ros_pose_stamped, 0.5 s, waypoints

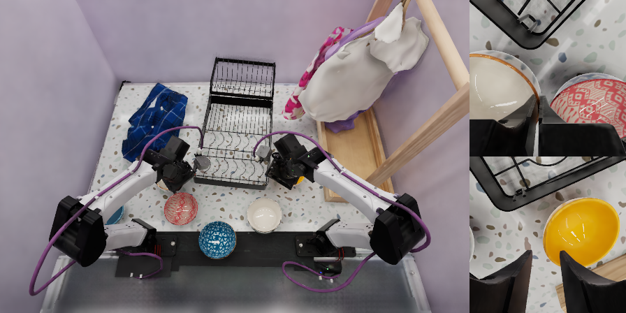R 212 -168 95, 31 24 -92, 86 -48 17, 35. L 191 205 71, 22 -19 -96, -80 -60 -7, 5. Camera -178 4 944, 49 0 -87, 0 -100 0
right_pose: {position: {x: 0.2123, y: -0.1684, z: 0.0951}, orientation: {x: -0.836, y: -0.511, z: -0.199, w: 0.022}}
right_gripper: {position: 0.0350}
left_pose: {position: {x: 0.1913, y: 0.2054, z: 0.0711}, orientation: {x: 0.882, y: -0.449, z: 0.144, w: 0.032}}
left_gripper: {position: 0.0046}

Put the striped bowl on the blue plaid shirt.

right_pose: {position: {x: 0.2179, y: -0.1695, z: 0.0573}, orientation: {x: -0.834, y: -0.512, z: -0.205, w: 0.023}}
right_gripper: {position: 0.0346}
left_pose: {position: {x: 0.2111, y: 0.1959, z: 0.0485}, orientation: {x: 0.863, y: -0.469, z: 0.185, w: 0.029}}
left_gripper: {position: 0.0000}
